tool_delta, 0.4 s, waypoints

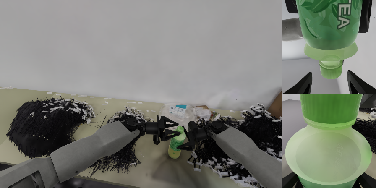R 179 615 408, -95 26 -16, -17 -1 99, 62. L 165 515 408, 100 0 -3, 3 -1 100, 51. Base. Camera 729, 0 61 79, 100 0 0

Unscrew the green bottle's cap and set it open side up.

R500500500500500500459 L502500511500500500499 B500500500
